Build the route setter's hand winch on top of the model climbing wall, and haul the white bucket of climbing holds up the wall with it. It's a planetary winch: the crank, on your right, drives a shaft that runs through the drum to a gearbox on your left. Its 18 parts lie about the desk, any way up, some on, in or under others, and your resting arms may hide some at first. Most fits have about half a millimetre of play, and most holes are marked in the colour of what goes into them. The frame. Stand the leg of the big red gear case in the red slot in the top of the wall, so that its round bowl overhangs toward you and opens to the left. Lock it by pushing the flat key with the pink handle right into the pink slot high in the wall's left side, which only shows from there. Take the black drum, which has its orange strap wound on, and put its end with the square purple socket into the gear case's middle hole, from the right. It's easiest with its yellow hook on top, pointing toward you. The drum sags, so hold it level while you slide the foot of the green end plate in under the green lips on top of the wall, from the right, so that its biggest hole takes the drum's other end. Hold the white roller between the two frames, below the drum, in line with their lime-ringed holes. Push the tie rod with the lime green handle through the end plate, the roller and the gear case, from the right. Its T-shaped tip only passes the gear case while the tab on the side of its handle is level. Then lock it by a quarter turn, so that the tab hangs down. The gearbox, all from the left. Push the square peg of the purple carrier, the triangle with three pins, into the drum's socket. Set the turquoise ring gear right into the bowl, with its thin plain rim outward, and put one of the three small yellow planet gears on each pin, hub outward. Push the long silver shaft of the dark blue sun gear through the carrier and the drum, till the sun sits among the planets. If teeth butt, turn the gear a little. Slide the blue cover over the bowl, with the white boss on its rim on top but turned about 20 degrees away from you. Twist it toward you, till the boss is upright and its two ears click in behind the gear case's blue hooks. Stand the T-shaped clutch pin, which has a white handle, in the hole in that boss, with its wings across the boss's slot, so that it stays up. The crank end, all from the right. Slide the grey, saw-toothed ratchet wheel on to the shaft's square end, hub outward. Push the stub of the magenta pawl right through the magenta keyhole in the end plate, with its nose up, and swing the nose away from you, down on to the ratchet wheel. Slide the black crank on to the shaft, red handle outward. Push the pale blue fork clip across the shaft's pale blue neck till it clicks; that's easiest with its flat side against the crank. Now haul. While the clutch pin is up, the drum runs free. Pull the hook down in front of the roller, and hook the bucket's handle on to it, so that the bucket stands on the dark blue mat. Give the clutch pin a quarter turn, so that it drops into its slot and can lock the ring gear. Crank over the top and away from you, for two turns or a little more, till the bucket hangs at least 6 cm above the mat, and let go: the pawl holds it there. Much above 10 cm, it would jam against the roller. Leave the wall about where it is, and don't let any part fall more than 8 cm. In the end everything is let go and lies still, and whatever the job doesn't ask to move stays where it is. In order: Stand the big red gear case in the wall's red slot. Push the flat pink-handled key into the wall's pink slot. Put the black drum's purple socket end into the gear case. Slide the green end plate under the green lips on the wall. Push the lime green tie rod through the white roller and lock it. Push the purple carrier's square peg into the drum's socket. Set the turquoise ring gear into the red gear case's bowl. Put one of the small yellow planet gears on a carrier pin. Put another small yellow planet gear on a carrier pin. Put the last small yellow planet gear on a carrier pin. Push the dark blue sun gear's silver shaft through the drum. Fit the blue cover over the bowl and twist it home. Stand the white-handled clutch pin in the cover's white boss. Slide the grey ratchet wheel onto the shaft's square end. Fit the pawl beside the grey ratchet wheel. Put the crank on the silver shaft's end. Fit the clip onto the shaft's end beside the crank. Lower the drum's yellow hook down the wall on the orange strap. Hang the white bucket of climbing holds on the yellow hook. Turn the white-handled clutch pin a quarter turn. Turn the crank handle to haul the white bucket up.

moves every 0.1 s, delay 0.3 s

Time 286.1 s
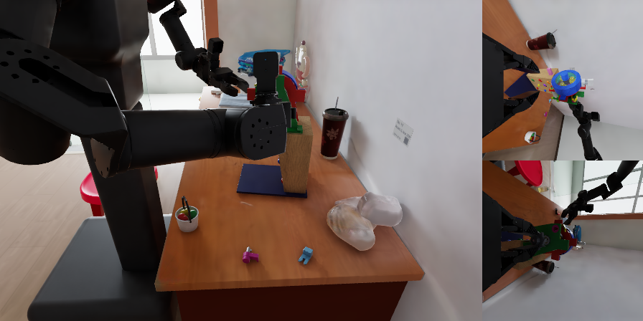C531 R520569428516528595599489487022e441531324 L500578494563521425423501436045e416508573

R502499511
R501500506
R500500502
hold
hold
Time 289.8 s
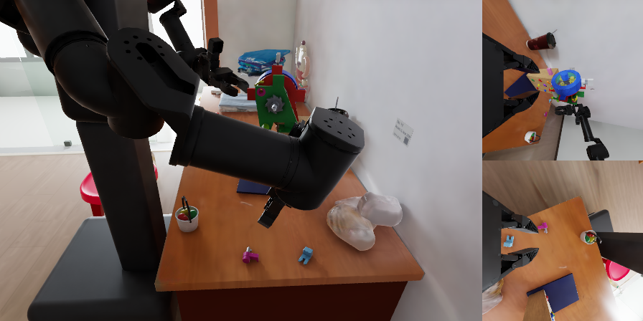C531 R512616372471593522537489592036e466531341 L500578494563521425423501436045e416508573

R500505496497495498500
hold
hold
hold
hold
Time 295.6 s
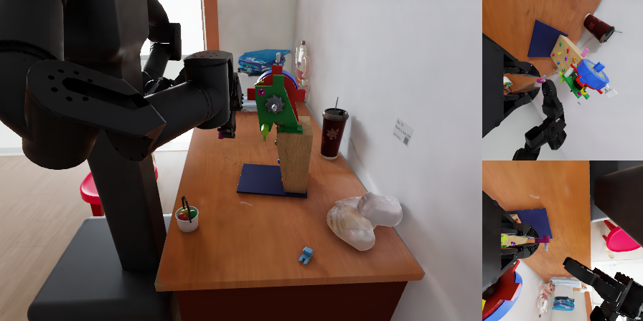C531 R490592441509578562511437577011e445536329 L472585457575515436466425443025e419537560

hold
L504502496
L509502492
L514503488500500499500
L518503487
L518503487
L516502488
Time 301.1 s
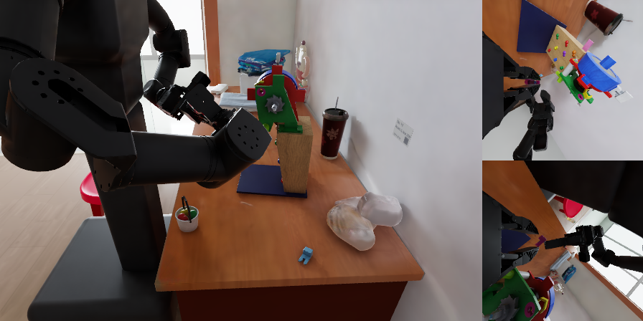C531 R486588432482539590574446539031e441537327 L485588446575514436465426443009e426544553

R494516496514509530500e495519517
R493517496514508529500
R493514497513508526500
R492514497511507524500
R495510498508505518500
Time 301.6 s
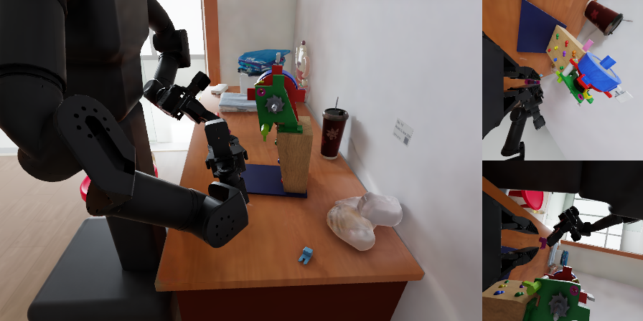C531 R484593430489499599599491511031e438548336 L485588446575514436465426443009e426544553

R495508500506503512500e499504505
R498504499503502506500e503500502
R497503500
hold
hold
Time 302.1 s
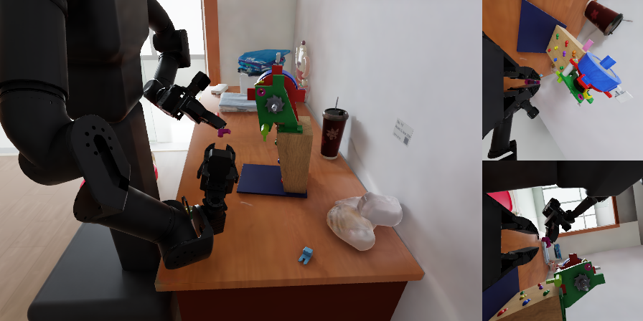C531 R482598430500483599598518503031e434553341 L485588446575514436465426443009e426544553

hold
R501498507
R500496514500499500500
R499494520
R499494522501498501500
R499495521
R499495519e510500504
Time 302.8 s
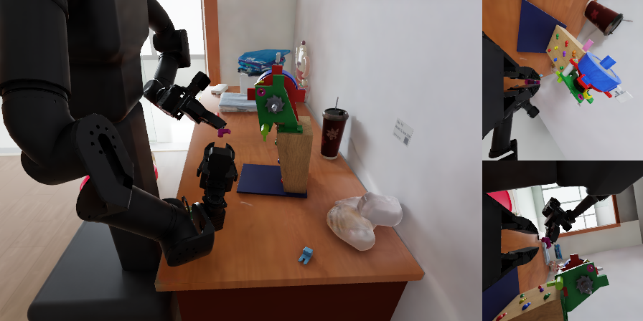C531 R483597433500484599598518503031e435553342 L485588446575514436465426443009e426544553

R499496515e509499503
R498497513
R499498508
R499499503
hold
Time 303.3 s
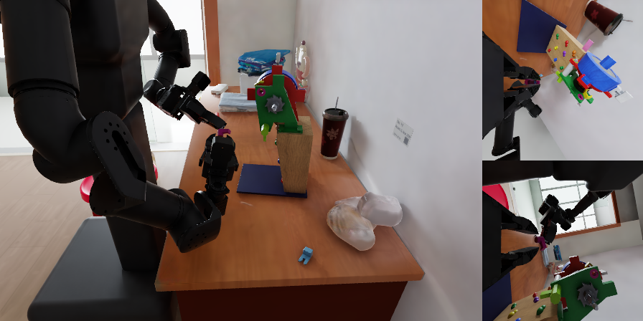C531 R482595442499483599598519505031e438553343 L485588446575514436465426443009e426544553

hold
R500500501500500500494
R500500501500500500494
R500500501500500500487
R500500500500500500487
R499500500500500500487
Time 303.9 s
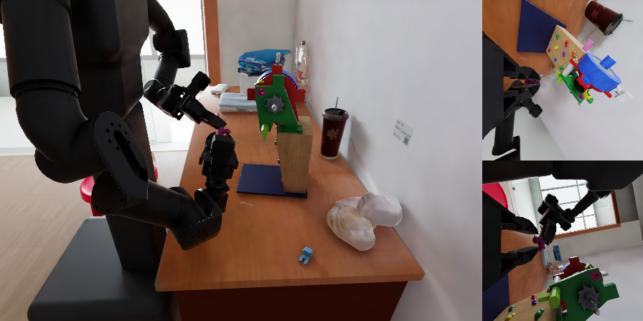C531 R482595443498483599598519505029e438553344 L485588446575514436465426443009e426544553

R499499500500500500488
R499499500500500500494
R499499501500500500494
R500499501501500500494
R500499500501500500504
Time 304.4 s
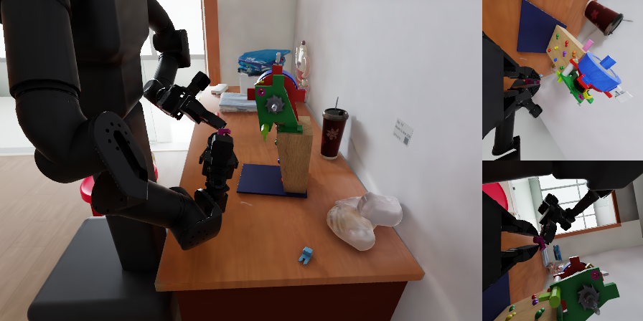C531 R482595443499483599598519505021e438553344 L485588446575514436465426443009e426544553

hold
R500500500
R500500500500500500514
R500500500500500500511
R500500500500500500509
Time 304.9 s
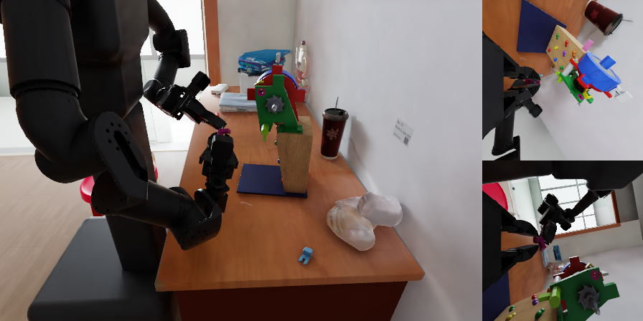C531 R482595443499483599598519505021e438554344 L485588446575514436465426443009e426544553

hold
hold
hold
hold
hold
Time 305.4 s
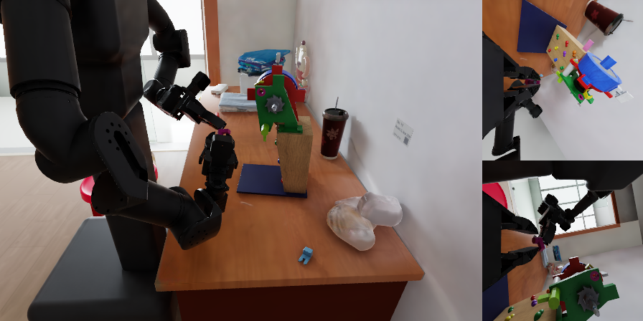C531 R482595443498483598598519505031e438553344 L485588446575514436465426443009e426544553

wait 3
R500501494
R500503488
R500505481
R500505477499501499500
R501505478
R500504480
R500503486
R500503489
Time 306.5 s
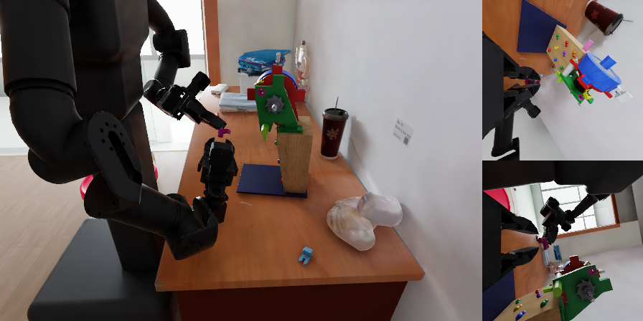C531 R482596435499483599598519504031e437553342 L485588446575514436465426443009e426544553

R500501494
R500500498
hold
hold
R500499502501497504500
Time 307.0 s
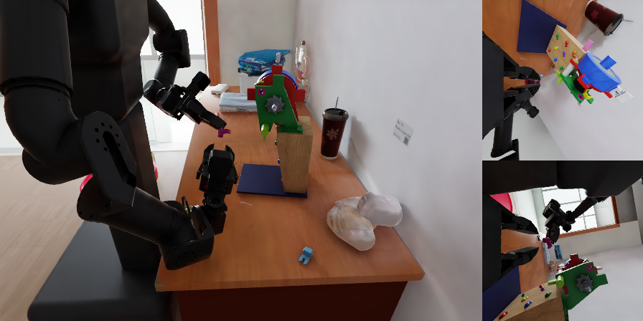C531 R482598429499484599598519504031e436552341 L485588446575514436465426443009e426544553

R501499504501493509500
R502497508501487513500
R503496510501484516500
R504495510501483517500
R504497509501483518500
R502496514501488513500
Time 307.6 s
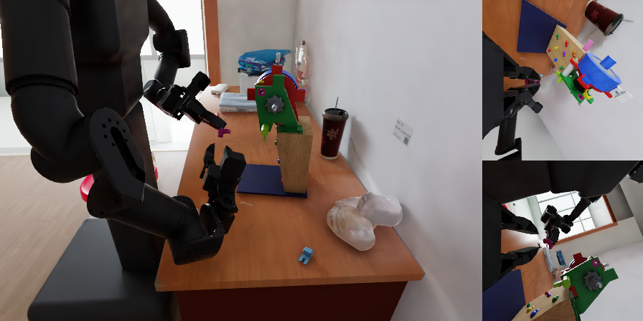C531 R482598431489482598592534517031e440551342 L485588446575514436465426443009e426544553

R499495518500493507500
R496495517500497503500
R497495516
R496496513
R496496512
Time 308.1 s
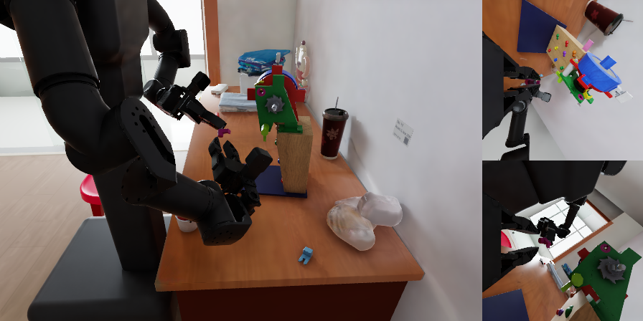C531 R482596437473476593577554536031e448551347 L485588446575514436465426443009e426544553

R497497507
R498498503
hold
hold
R500500501500499500494
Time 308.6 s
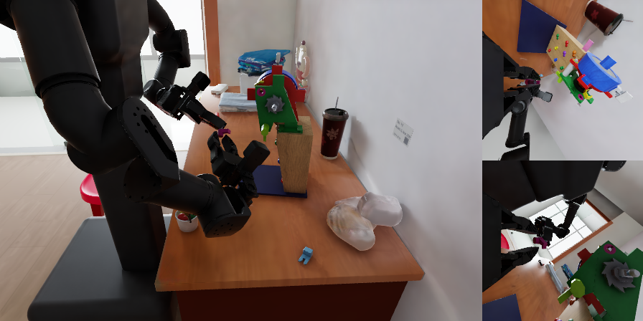C531 R481594442473476593576554536031e448551347 L485588446575514436465426443009e426544553

R500500501500499500494
R500500501500500500487
R500500500500500500487
R500500500500500500487
R499500500500500500489
R500500500500500500489
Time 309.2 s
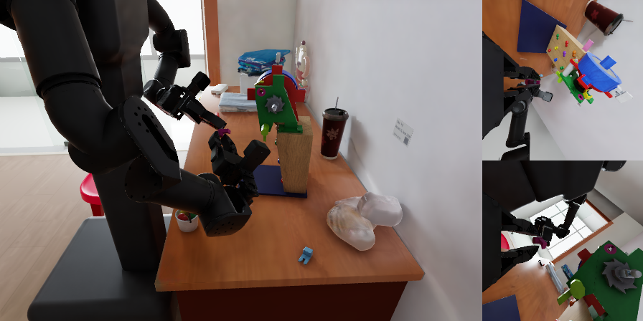C531 R481594443473476593576554536022e449551348 L485588446575514436465426443009e426544553

R500500500500500500494
R500500500500500500494
R500500500500500500494
R500500500500500500504
hold
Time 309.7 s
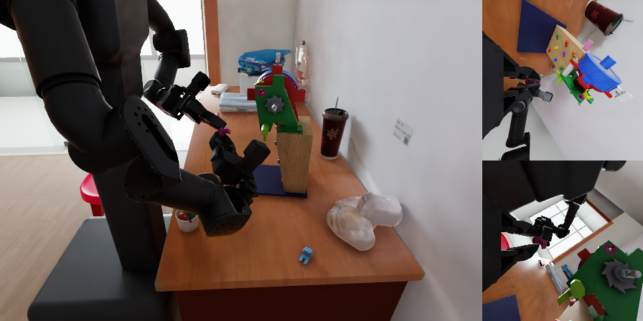C531 R481594443473476593576554536019e449551348 L485588446575514436465426443009e426544553

hold
L500500500500500500516
L500500500500500500516
L500500500500500500513
L500500500500500500506
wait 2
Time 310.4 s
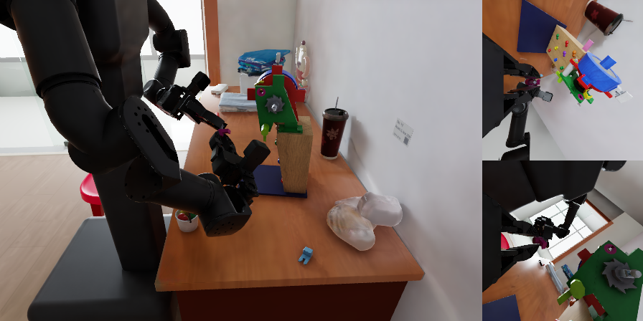C531 R481594443473476593576554536019e449551348 L485588446575514436465426443021e426544553

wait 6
L493498507
L486497513
R504496498497502496500 L484497527505502497500
R507492495495504491500 L487494538509504493500
R514483491492506484500 L507492550517508487500
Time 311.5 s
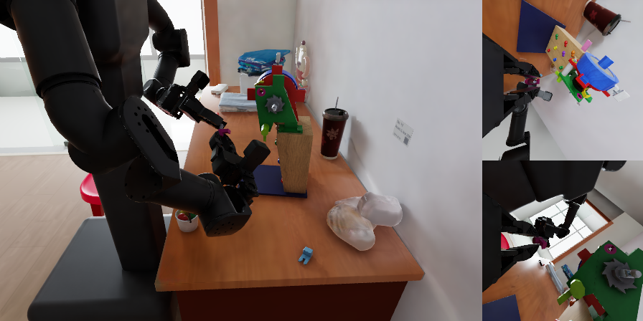C531 R481594443473476593576554536019e448550346 L484587448575513436465426443024e425542555

R518478490489507480500 L523489555522511482500
R522472487487509476500 L536485559524511478500
R522470487486510474500 L538486557525511477500
R522468487486510474500 L537488553523509479500
R522468487486509474500 L533489548520508482500
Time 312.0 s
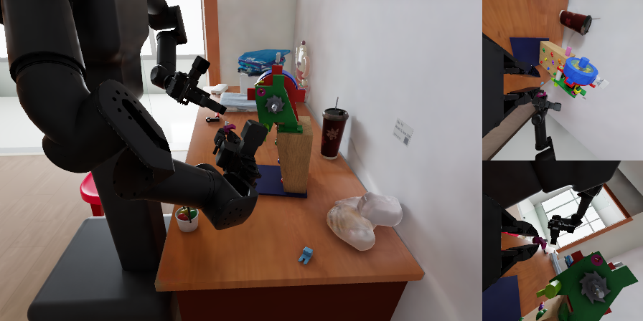C531 R487590439480498598590538520019e448541335 L484583470569515429442452434024e420523567

R522469487486509474500 L525492536515506487500
R523469487485510474500 L519494527511504490500
R522469488485510474500 L509498513506502495500
R522468489485509474500 L505499506
R519471493487508477500
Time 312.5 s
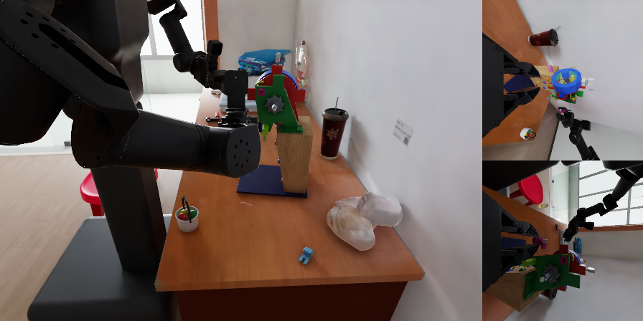C531 R501576430509533594599489494019e442520319 L499578493562520424423498436024e416509572

R517474497489507480500
R511483505493504487500
R507488511497502493500
R503494509499500497500
R501496504
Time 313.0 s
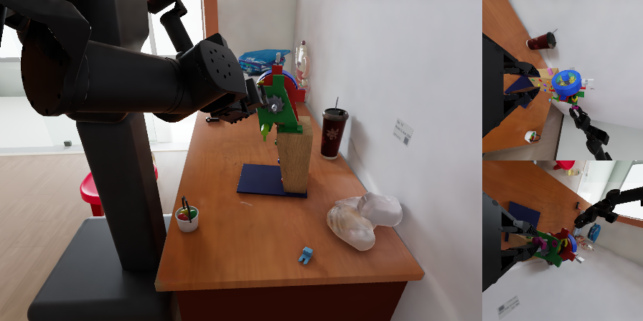C531 R510565426536545582587451488019e438508313 L500578494562521425423500436024e416508572

R501498501
R501498500
R501498500
R501498500
hold
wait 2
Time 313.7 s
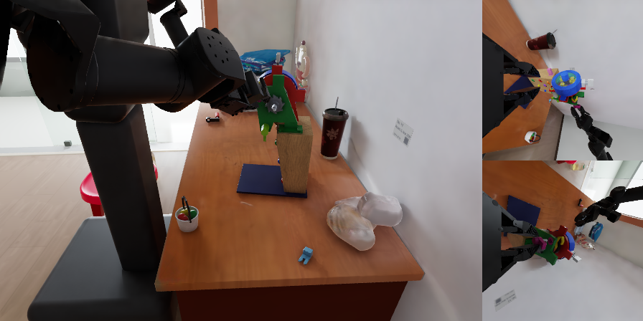C531 R511563429538544581585449488019e439509314 L500578495562521425423500436024e416508572

hold
R501499503500501500500
R501499505500502501500
R500499507
R500499507
R501499506
R501499504
R500499503
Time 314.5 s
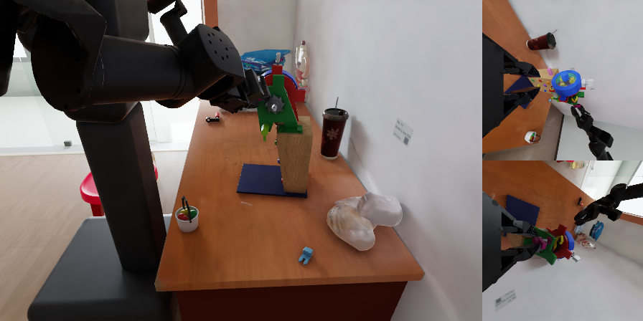C531 R512563430539545581585450487019e440509314 L500578495562521425423500436024e416508572

R500500503
R501499506
R501500507
R500499505
R500499502
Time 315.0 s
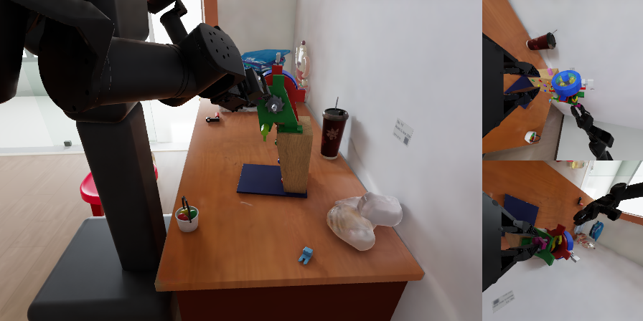C531 R512563432539545581585450487019e441510315 L500578495562521425423500436024e416508572

hold
hold
R501500503
R501500505499501501500
R501499505
R501499504
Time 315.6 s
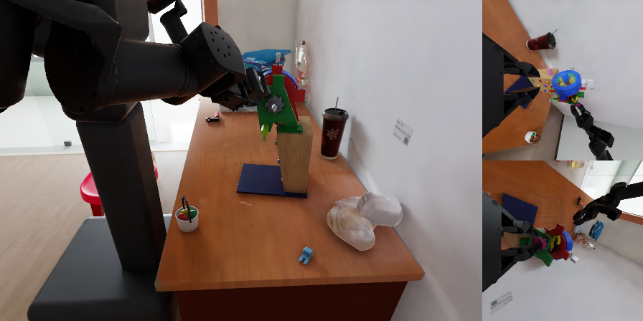C531 R512563433539545581586450487019e442511315 L500578495562521425423500436024e416508572

R501500502
R500500501
hold
hold
R501500502
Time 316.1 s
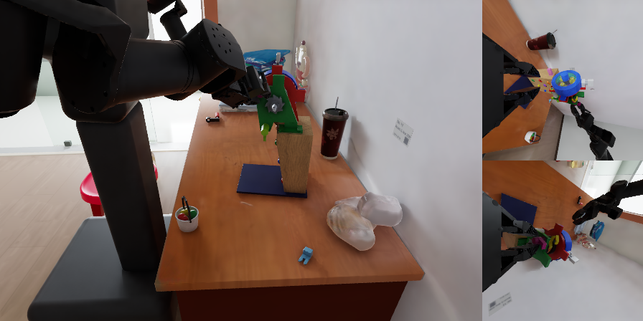C531 R512563435539546580586450487019e444512316 L500578495562521425423500436024e416508572

R501500504499500501500
R501500505
R501500504
R500500502
hold
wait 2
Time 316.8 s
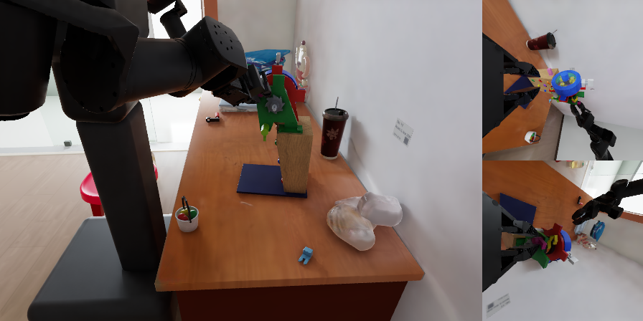C531 R512563437538547580586451487019e445513317 L500578495562521425423500436024e416508572

R500500501501500509500
R499500501503500519500
R499500501503499522500
R499500501503499523500
R499500501504500524500
R499500501504500524500
R499500501504500523500
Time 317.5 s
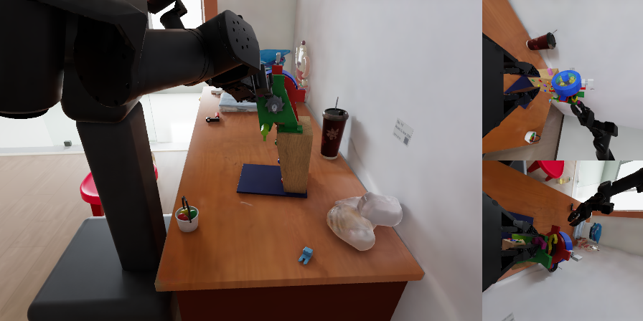C531 R512563437525553581596476486019e448513318 L500578495562521425423500436024e416508572

R499499501504500523500
R499499501503500524500
R499499501503500524500
R499499501504500523500
R499499501504500524500
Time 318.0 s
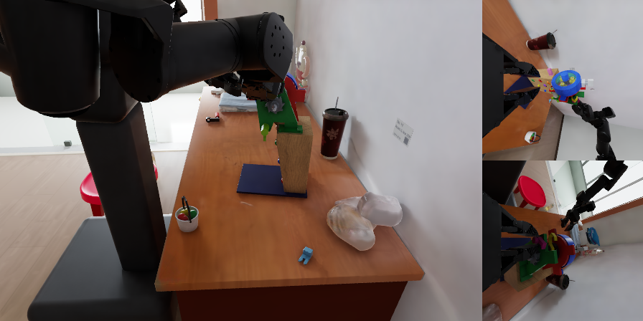C531 R511563437501553585597521485019e455515323 L500578495562521425423500436024e416508572

R498499501504500524500
R499499501504500524500
R499499501504500521500
R499499501503500518500
R499500501502500510500
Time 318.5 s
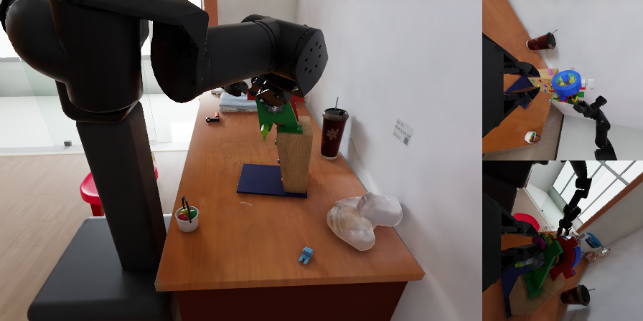C531 R510563437480544588579561488019e463517329 L500578495562521425423500436024e416508572

hold
hold
hold
R499500501501499500514
R499500501500499500512
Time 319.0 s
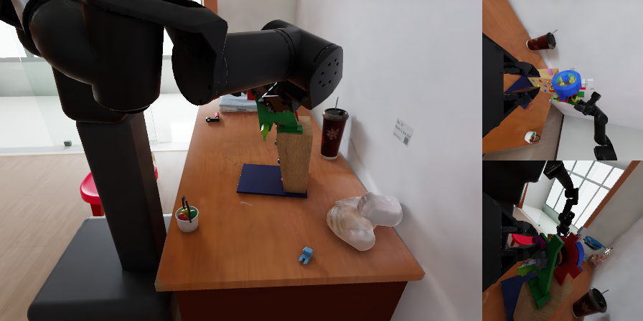C531 R510562438472536589565575490019e467518333 L500578495562521425423500436024e416508572

R499500500500500500509
hold
hold
hold
hold
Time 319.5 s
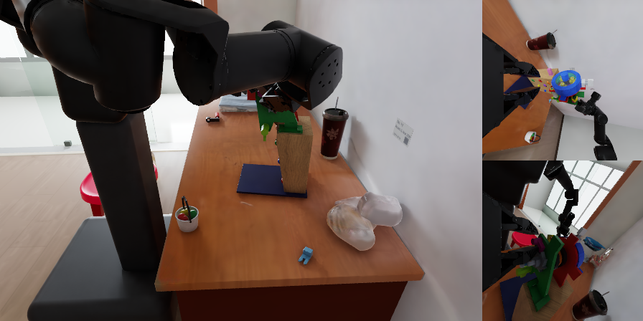C531 R509562438472535589565575491029e467518333 L500578495562521425423500436024e416508573

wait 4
R503497492 L495505509501497503508
R505494484 L491510518502494506508
R505494474499505496500 L483519531504490510506
R502496468498509491500 L478524538504487513500
R490505472497515485500 L473528546505485515500
R481513479496520480500 L471530549506484516500
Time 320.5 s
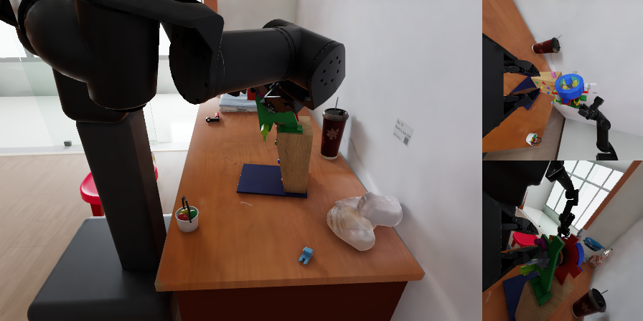C531 R511561432475536590567574489029e461515328 L498581502567528431429497430031e412503573

R471518484496520480500 L470531551506484517500
R469518488496520480500 L470530550506484517500
R468520489497520481500 L470530551506483517500
R467521490497520481500 L470529551506483516500
R468522489497521481500 L470529550506484516500e485489497
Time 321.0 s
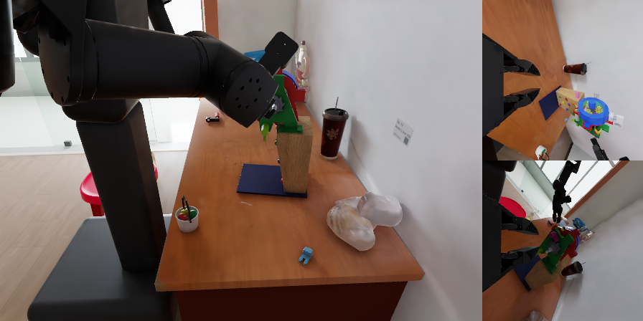C531 R507566420524543587580542457029e437507313 L485596528572554457455489411031e402493573

R468521489497521482500 L470529550506484516500e486493497
R471521490498518485500 L474527551506483515500
R476520491498516487500 L474527552506484516500
R483517492498512490500 L476524547506486514500
R487513495499508493500 L481520542506487512500
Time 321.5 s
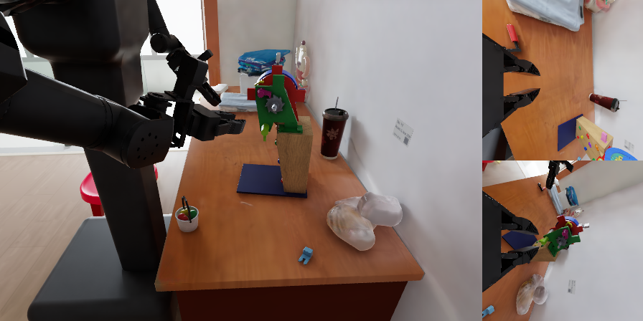C531 R496572414566531569569511429029e426505310 L471609552563575482485490402031e397487572

R494508496499505497500 L485516530504491509500
R497505499 L491511521502494506500
R500502499 L495507511501497503500
R500502500 L500502503
R500502500
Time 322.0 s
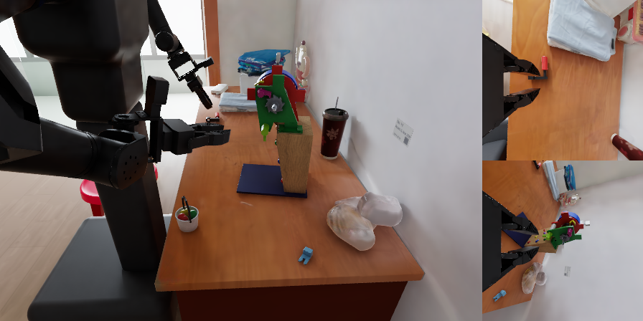C531 R489577411580521556557500418029e425516312 L460620574546589503510498401031e397487572

R499502500
hold
Re505499500
Re505499500
R502499500
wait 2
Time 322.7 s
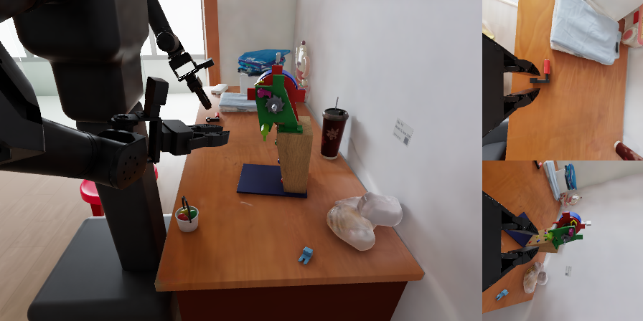C531 R489578411580522556557500418029e425516313 L460621575545589504511499401031e398488572

hold
hold
hold
hold
hold
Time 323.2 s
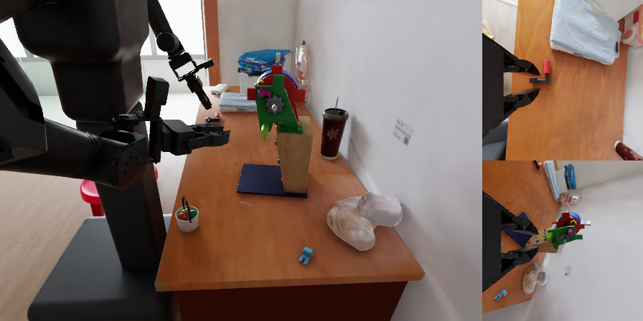C531 R489578411580522556557500418029e426516313 L460621575545589504511499401031e398488572

L503507500
L505514500
L506519499
L506521501
L505519501
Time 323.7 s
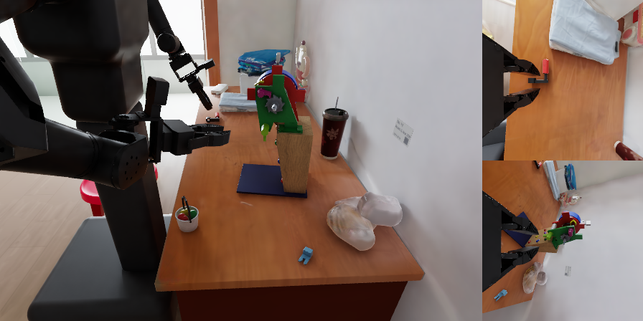C531 R489578411580522556557500418029e426516313 L461623575546589504510499401031e399489573

L503515501
L502514501
L502514501
L501513501
L500512501
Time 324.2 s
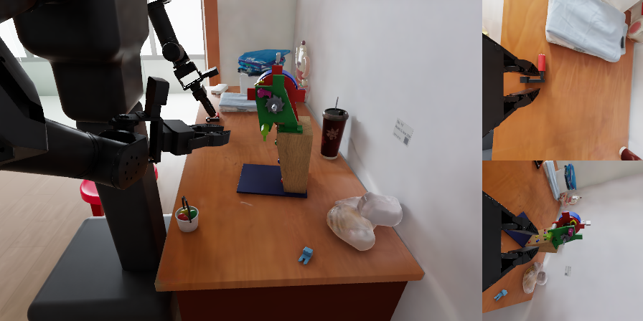C531 R489578411580522556557500418029e426516313 L465631575546589504510499401031e405497573

L498507500
L496503500
L496501500
L496501500
L496501500
